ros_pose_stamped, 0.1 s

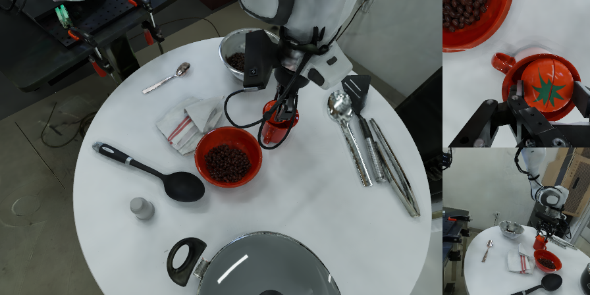R 687 71 96, -2 0 -100, -60 80 1, 52. Camera 812 -285 579, -30 34 -89, 75 67 0
pose: {position: {x: 0.6867, y: 0.0705, z: 0.0961}, orientation: {x: 0.317, y: -0.948, z: -0.002, w: 0.011}}
gripper: {position: 0.0517}

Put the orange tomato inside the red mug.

pose: {position: {x: 0.6963, y: 0.0713, z: 0.0822}, orientation: {x: 0.318, y: -0.948, z: 0.000, w: 0.002}}
gripper: {position: 0.0120}
